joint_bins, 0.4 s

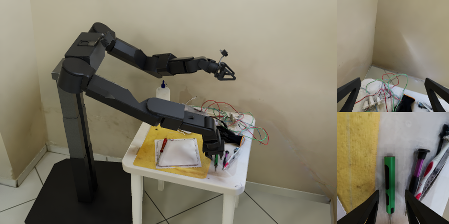R joints -68 6 72 -14 3 58 8, 630 -158 25, 22 16 -96, 97 -3 22, 40. L joints 53 -17 -39 77 47 36 -36, 693 167 303, 94 -9 -33, 0 -97 26, 99. Camera 550 -1547 1232, -9 82 -56, 99 11 0

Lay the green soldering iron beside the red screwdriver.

128 128 126 128 130 128 127 106 128 128 128 128 128 128 128 253
